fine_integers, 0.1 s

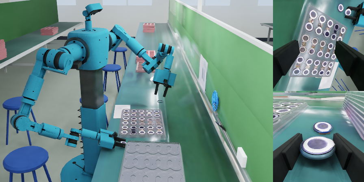R 354 -288 15, 84 43 -34, 46 -89 0, 48. L 484 41 232, -14 -38 -92, -75 -57 35, 59. Camera 938 -1680 900, -32 88 -34, 94 34 0
35410,-28753,1532,-23100,-5580,-16145,4845,48427,4115,23244,24703,-11635,514,5869

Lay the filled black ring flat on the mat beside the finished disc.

35409,-28757,1530,-23099,-5583,-16151,6756,48246,3985,23029,24707,-11661,455,5805
